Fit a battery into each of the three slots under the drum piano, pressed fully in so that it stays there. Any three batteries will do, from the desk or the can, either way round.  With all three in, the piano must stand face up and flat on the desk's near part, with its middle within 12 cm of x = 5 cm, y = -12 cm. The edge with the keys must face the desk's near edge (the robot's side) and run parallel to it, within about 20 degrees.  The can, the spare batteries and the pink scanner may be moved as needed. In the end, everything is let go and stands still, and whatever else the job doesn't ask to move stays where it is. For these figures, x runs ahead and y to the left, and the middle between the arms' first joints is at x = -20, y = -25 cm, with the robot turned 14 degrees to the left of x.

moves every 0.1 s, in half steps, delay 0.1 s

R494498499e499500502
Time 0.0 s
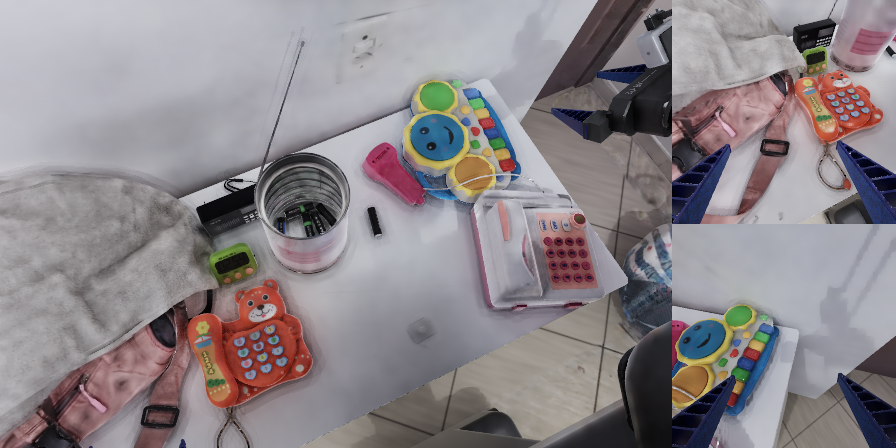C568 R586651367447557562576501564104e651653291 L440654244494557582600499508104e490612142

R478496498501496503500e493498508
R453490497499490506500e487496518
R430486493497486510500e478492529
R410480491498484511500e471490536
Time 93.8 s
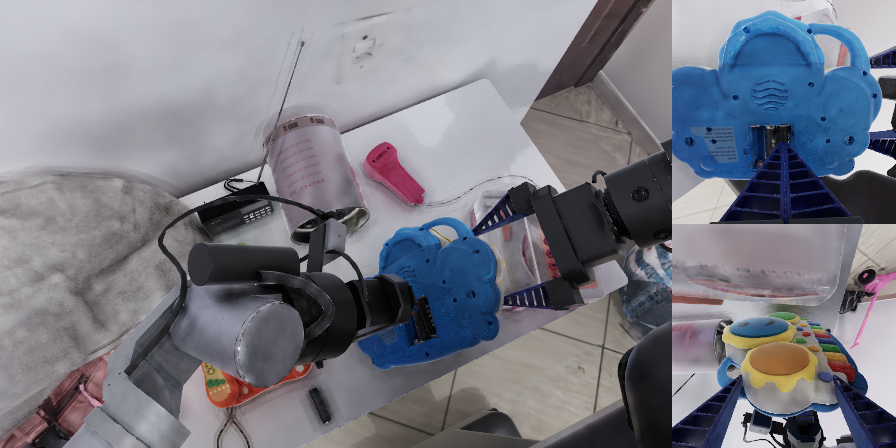C568 R543649294431570483523499403088e660591301 L523655285566570527569429517003e446590212

L505506499
L505506499
L505506499
L505508499
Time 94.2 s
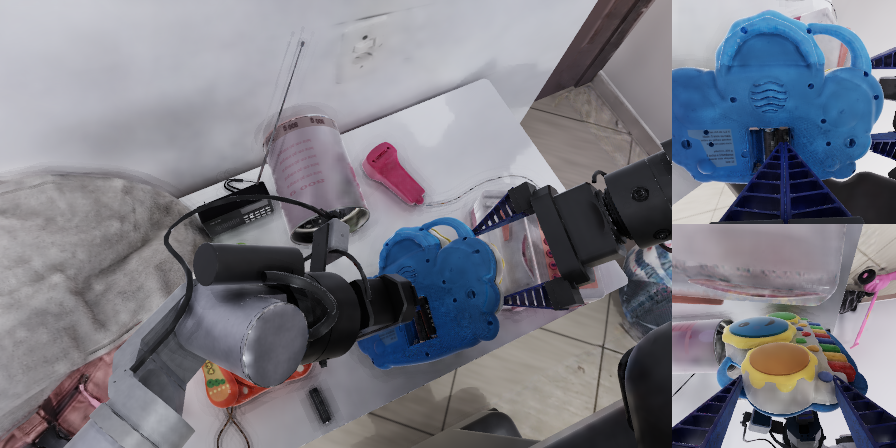C568 R543649294431570483523499403088e660591301 L524656285566570527569429517003e446591213

L505508499
L505508499
L505506499
L507508497
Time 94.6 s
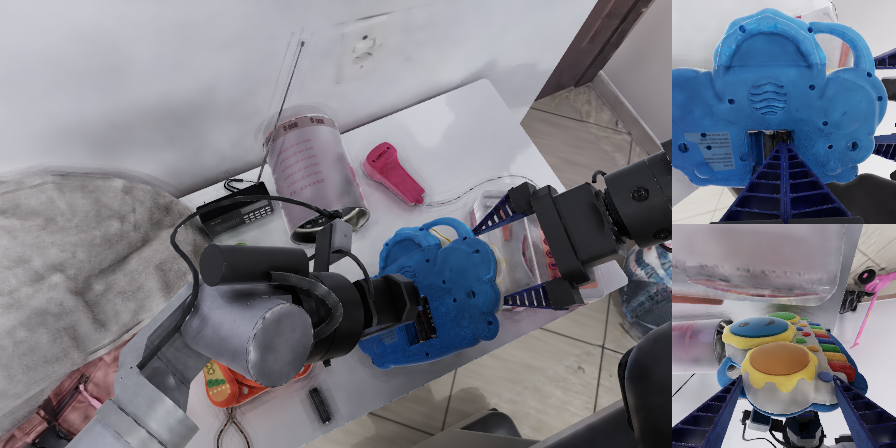C568 R543649295431570483523499403088e660591301 L525657285566570527569429517003e446591214

L505508499
L505508499
L505506499
L505506499
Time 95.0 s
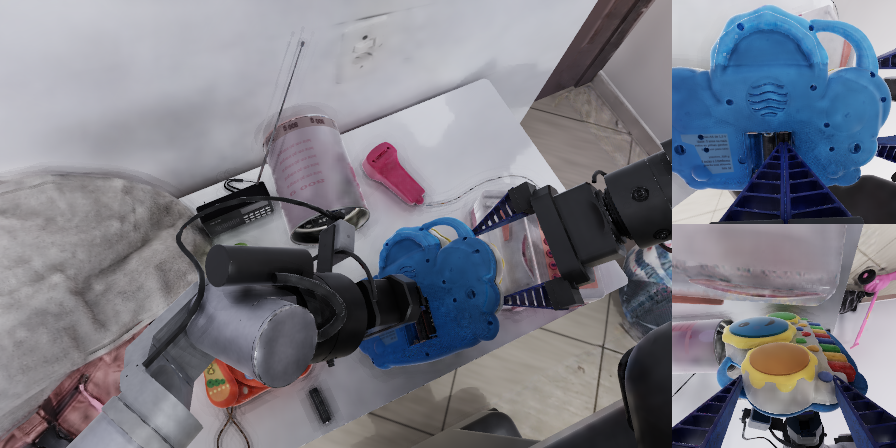C568 R543649295431571483523499403088e660591301 L526657286566570527569429517003e446591215

L500500500
hold
hold
hold
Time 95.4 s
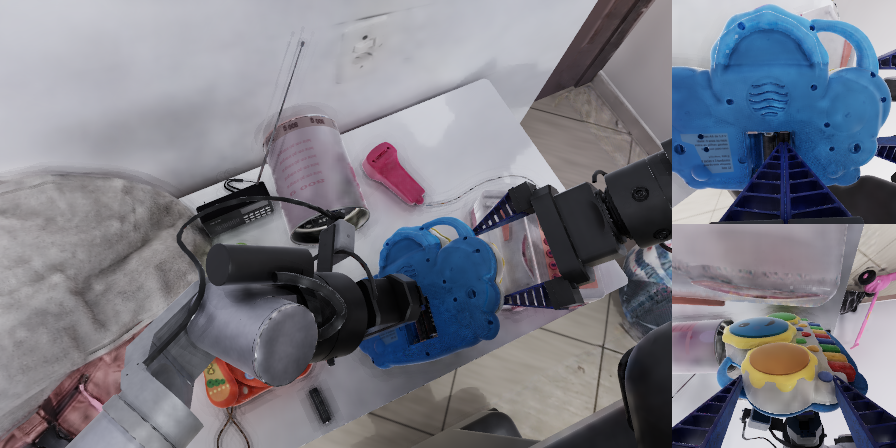C568 R543649295431571484523499403088e660591301 L526658286566570527569429517003e446591213

L471478485
L443452471
L428444464
L434448454
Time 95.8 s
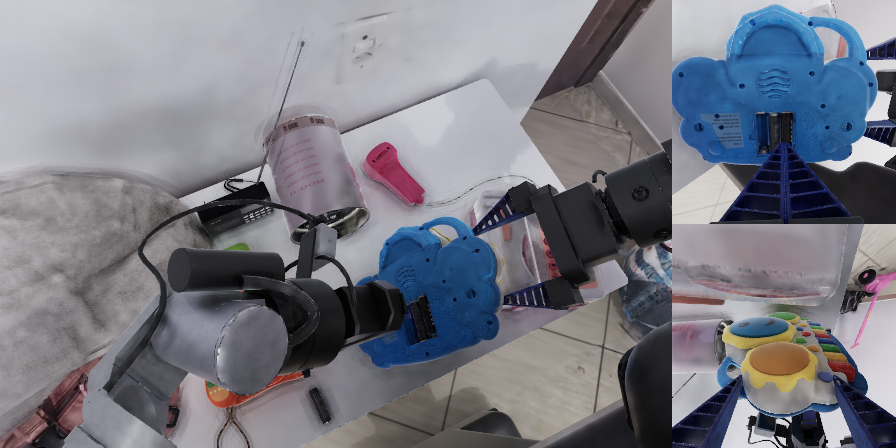C568 R543649295431570484523499403088e660591301 L519651281566570526569429517003e446589207

L463474469500500500500
L489496491
L501504494
L500506493
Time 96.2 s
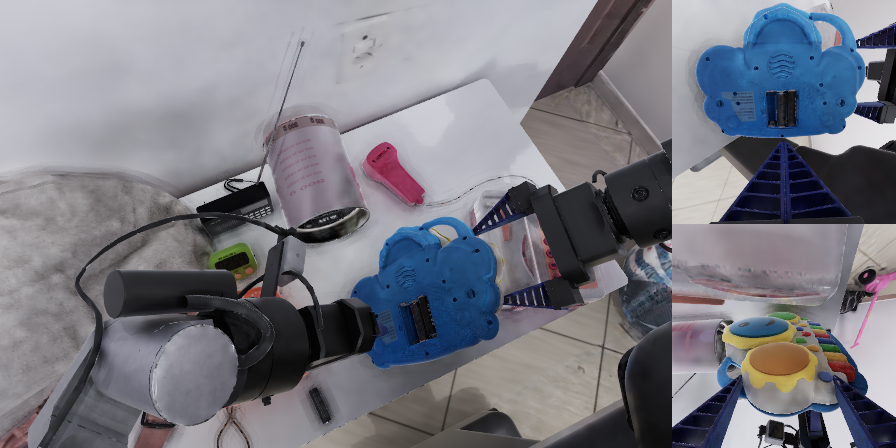C568 R543649295431570484523499403088e660591301 L512647276566570526569429517003e447588198

L500506493498502499500
L500506493
L500506496
L499506495
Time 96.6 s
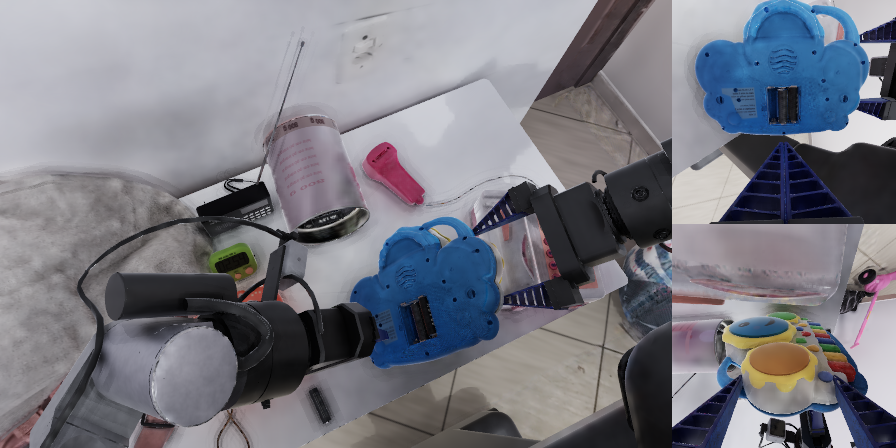C568 R543649295431570484523499403088e660591301 L512648275567570525569429516003e447588198

L500506493
L500506493
L500506493
L499506495498500499500
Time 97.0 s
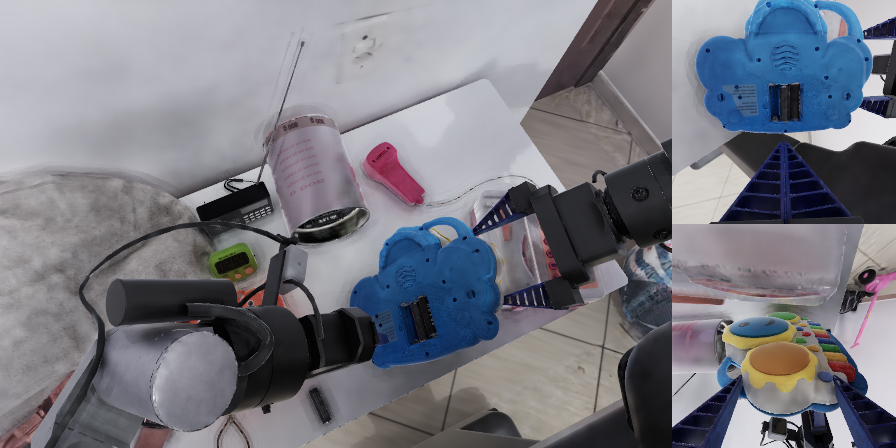C568 R543649295431570484523499403088e660591301 L512648274567570524569429516003e448588197

L500506496
L499504497
hold
hold
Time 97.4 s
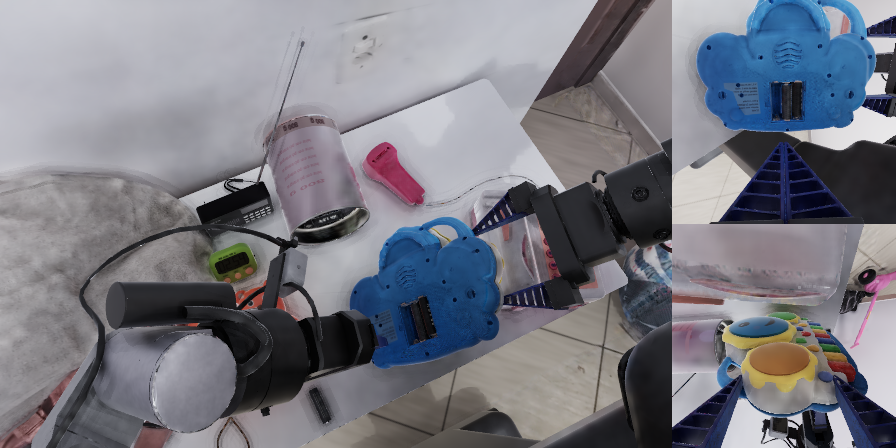C568 R543649295431570484523499403088e660591301 L512649273567570524568429517003e448588197

hold
L500506496496500502500e500500504
L499520486489502507500e497502512
L497538470480504514500e496502523
L491552460473504521500e496502530
L481560454468502530500e496502537
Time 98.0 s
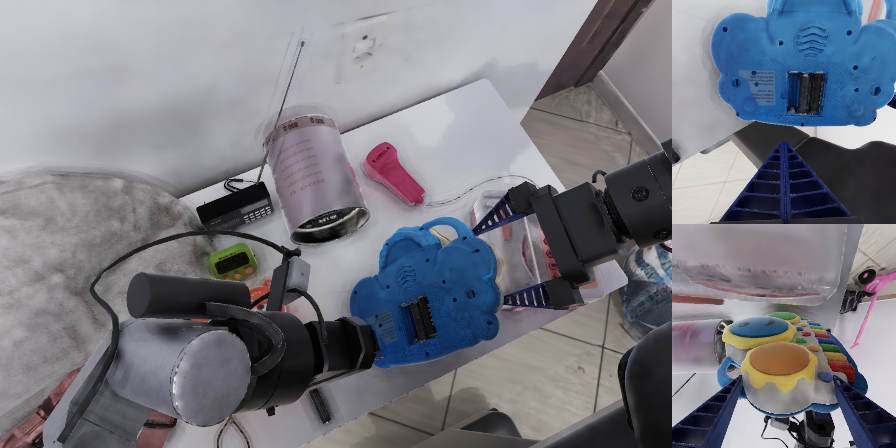C568 R543649295431570484523499403088e660591301 L511655269562577515574437524003e447588200

L468562456469500537500e498502543
L458560461473498542500e498502546
L448554469476496544500e500500547
L444544481482492545500e503500546
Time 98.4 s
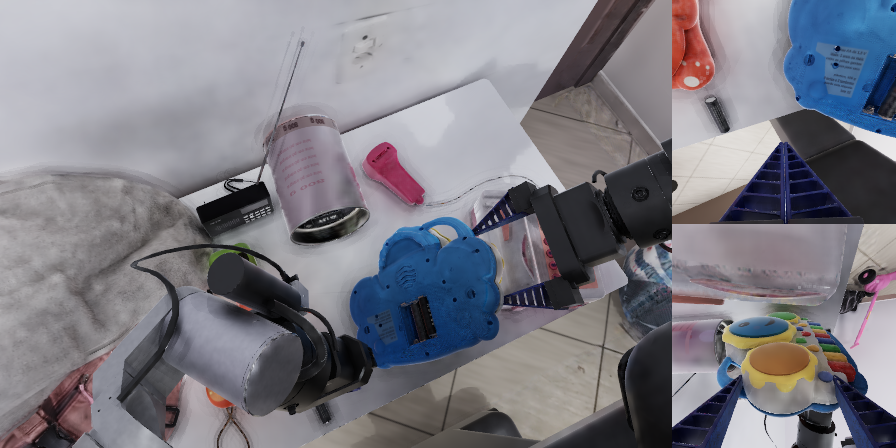C568 R543649295431570484523499403088e660591301 L503668260537593497587466536003e446589209

L444534492488490544500e503500541
L450524498494492538500e505500535
L461514503499494530500e504498525
L477506503500496516500e502498515
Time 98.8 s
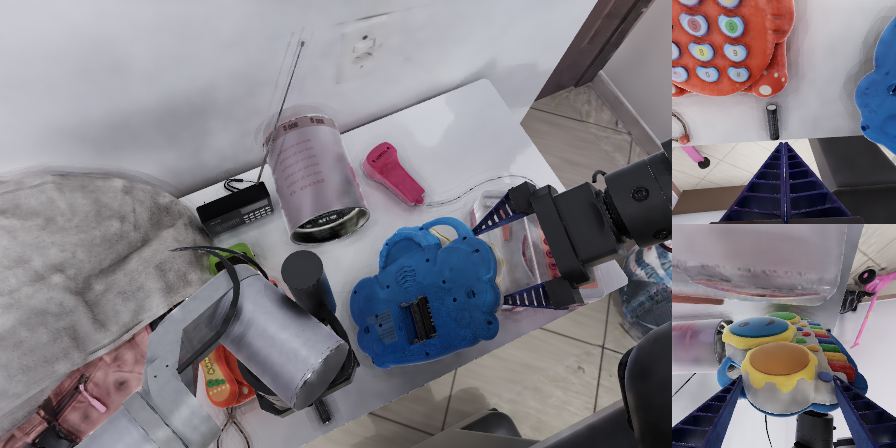C568 R543649295431570484523499403088e660591301 L491675259507599491589498545003e447589217

L492502502e501498505
hold
hold
L498498503
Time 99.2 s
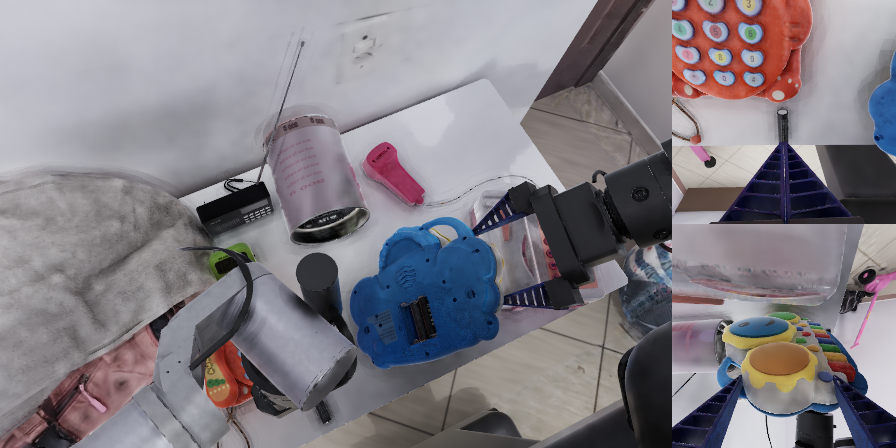C568 R543649295431570484523499403088e660591301 L490676258505599491589500545003e447589218

L498498503
hold
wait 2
L500508500500500500525
L500516500500500500525
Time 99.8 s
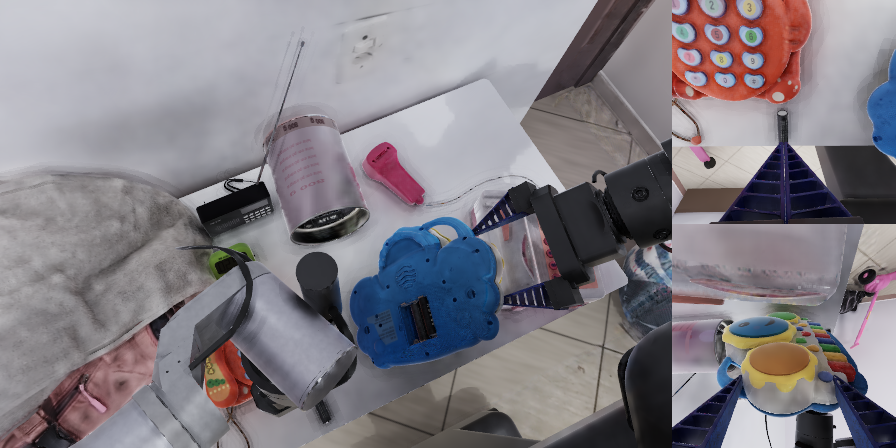C568 R543649295431570484523499403088e660591301 L489676259504600492589500545008e447589218

L502522497500500500515
L503520495
L504518493
L503516495
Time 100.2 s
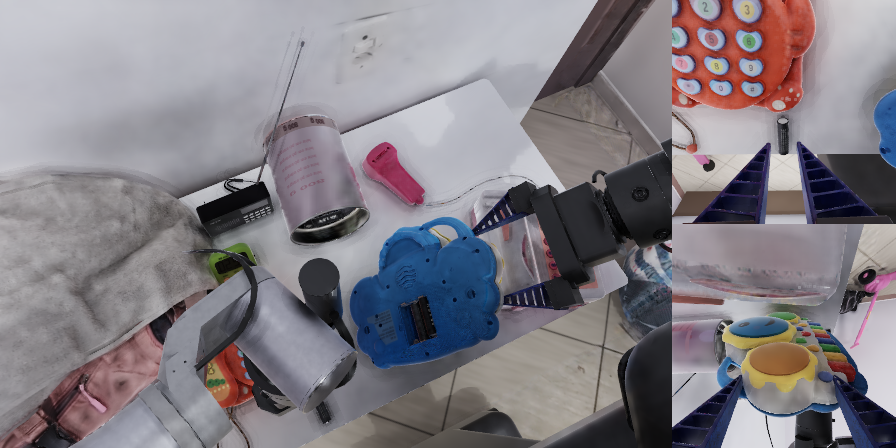C568 R543649295431570484523499403088e660591301 L489679259504600492589500546027e447590219

L503514495
L503512495
L502512497
L502510497
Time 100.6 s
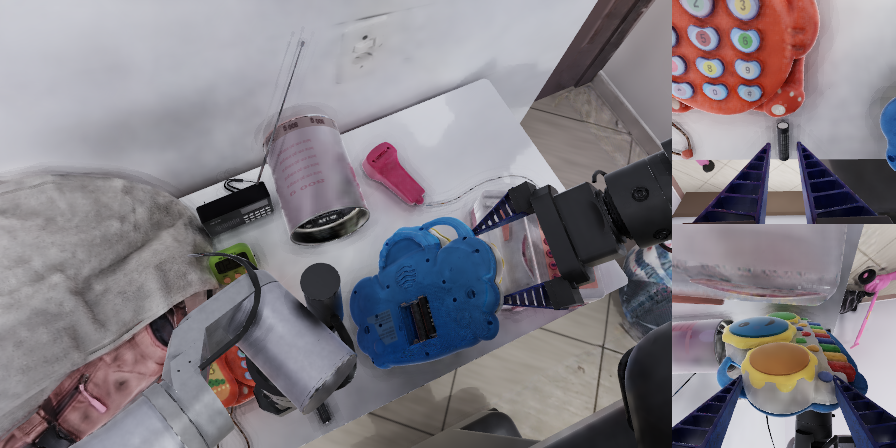C568 R543649295431570484523499403088e660591301 L489682259504600492589500546027e447591219

L502510497
L502510497
L502510497
L502508497
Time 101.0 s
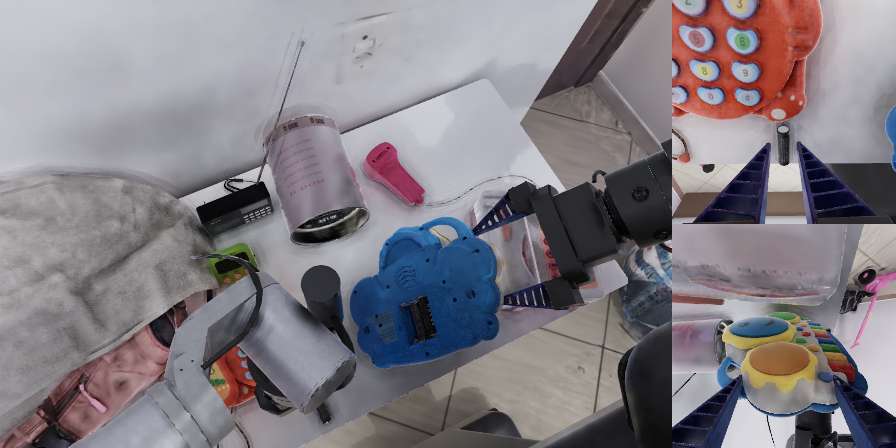C568 R543649295431570484523499403088e660591301 L489683259504600492589500546027e447591220

L503508495
L502508497
L503508495
L502510497
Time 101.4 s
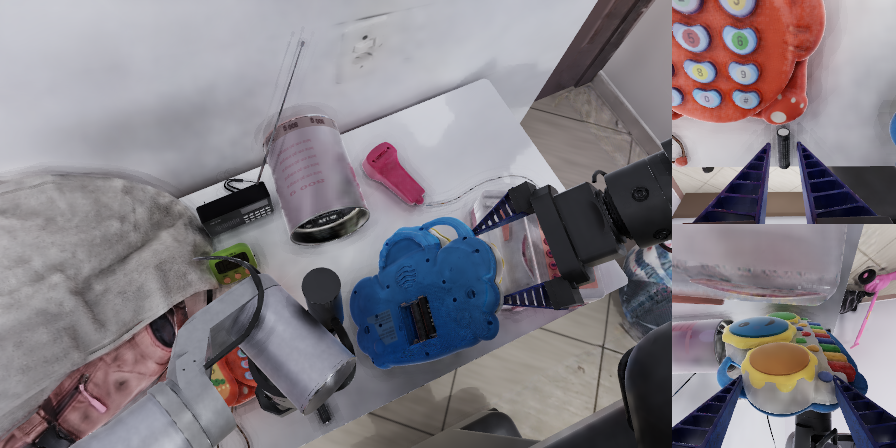C568 R543649295431570484523499403088e660591301 L489684259504600492589500546027e447592220

L502510497
L502508497
L502508497
L502506497
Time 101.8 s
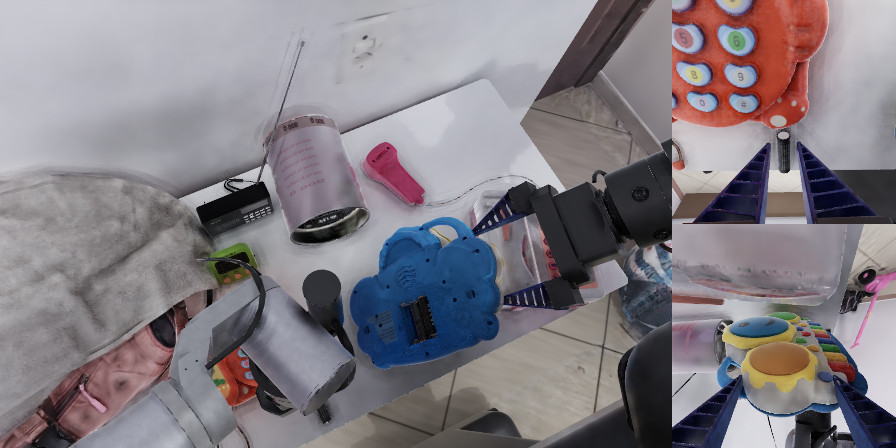C568 R543649295431570484523499403088e660591301 L489686259504600492589500546027e447592221

L502504497
L502502497
L502502497
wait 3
L500500500500500500472
L500500500500500500472
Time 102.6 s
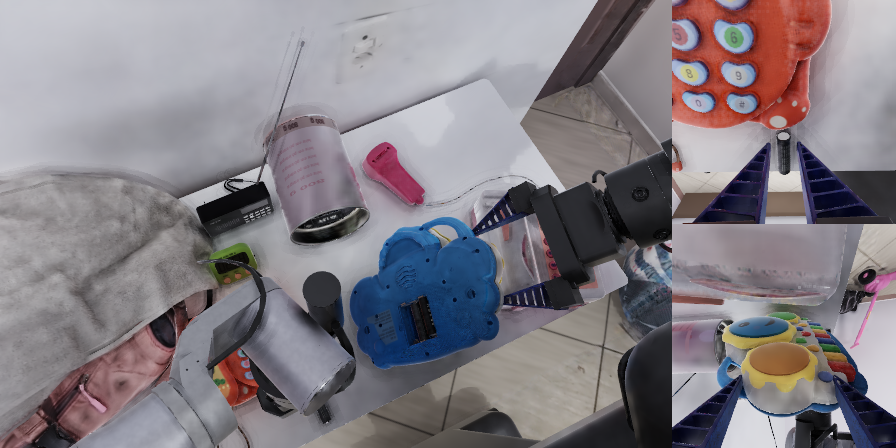C568 R543649295431570484523499403088e660591301 L490686258504600492589500546021e447593221

L500500500500500500485
L500500500500500500487
L500500500500500500487
L500500500500500500487
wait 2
L502472504
L506444506502500497490
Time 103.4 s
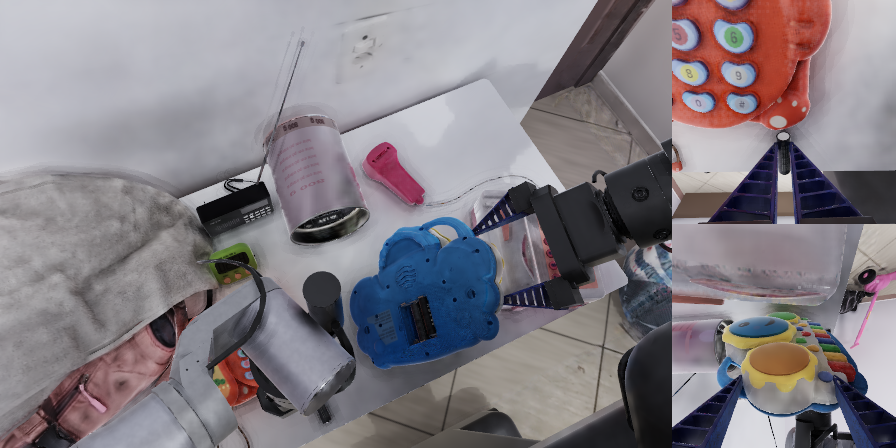C568 R543649295431570484523499403088e660591301 L490685257505599490589500546013e447592220

L517432526509504489490
L529436538512506484490
L538444546516506477490
L544452547518506469490
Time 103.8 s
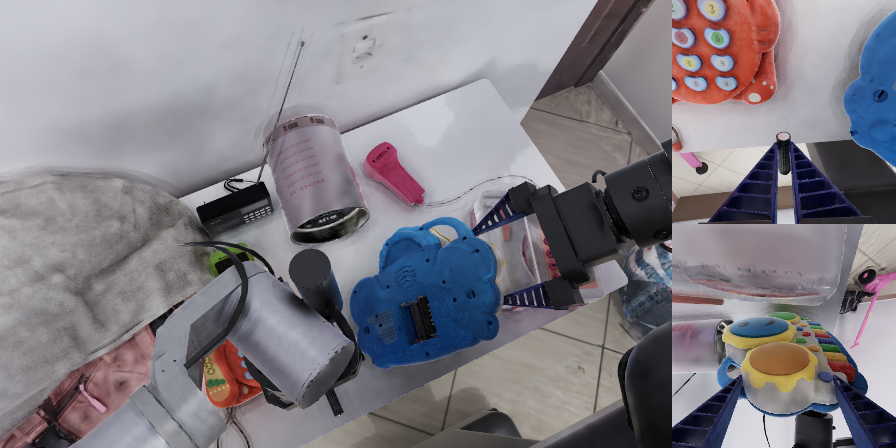C568 R543649295431570484523499403088e660591301 L495674262514599496590489542013e447589217

L535462539519506467490
L527468530519506467490
L521470524518506466490
L519472523517506468490
